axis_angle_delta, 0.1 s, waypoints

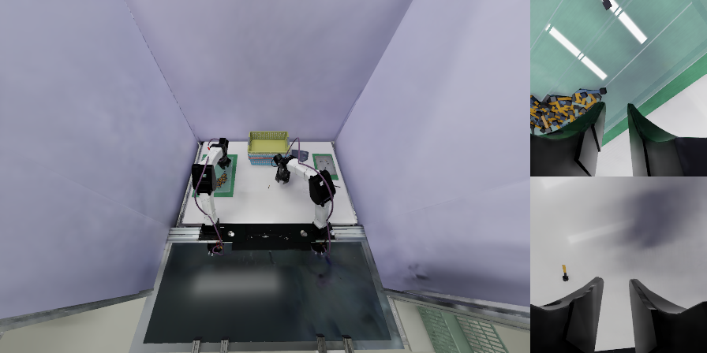R 334 -103 62, 23 -5 -97, -27 -96 -2, 31. L 460 301 62, 27 28 -92, 73 -69 0, 22. Camera -169 17 954, 52 -1 -85, -1 -100 1

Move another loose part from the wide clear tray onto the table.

right position: -0.8 3.6 0.4; rotation: -0.72 -0.33 -0.61 2.9; gripper: 3.2
left position: 2.3 3.5 0.8; rotation: 0.21 0.04 0.98 4.4; gripper: 2.3
